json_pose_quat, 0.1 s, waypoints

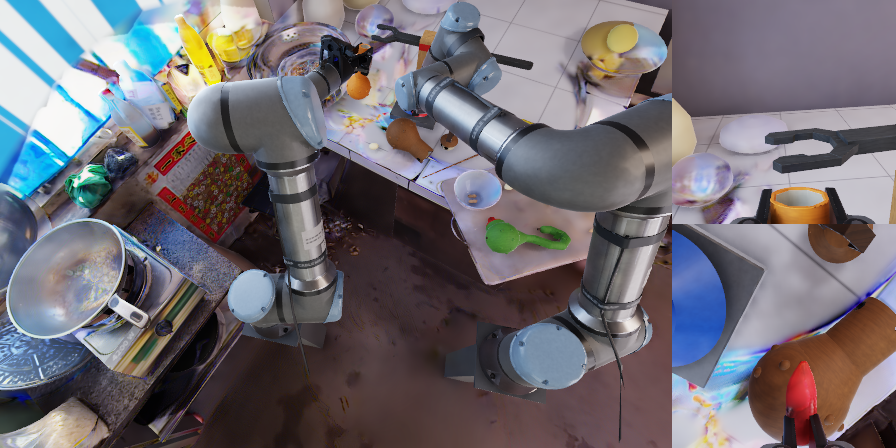R 638 13 157, 2 23 -97, -95 -31 -9, 12. L 746 183 272, 89 -40 -21, -41 -91 -3, 34. Camera -108 3 973, 38 19 -91, 21 -97 -11
{"right": {"position": [0.638, 0.013, 0.157], "rotation": [0.098, -0.806, 0.580, 0.060], "gripper": 0.012}, "left": {"position": [0.746, 0.183, 0.272], "rotation": [0.123, 0.757, -0.173, 0.618], "gripper": 0.034}}

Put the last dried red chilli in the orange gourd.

{"right": {"position": [0.671, 0.050, 0.217], "rotation": [0.236, -0.685, 0.673, 0.151], "gripper": 0.000}, "left": {"position": [0.746, 0.184, 0.272], "rotation": [0.124, 0.759, -0.172, 0.616], "gripper": 0.000}}
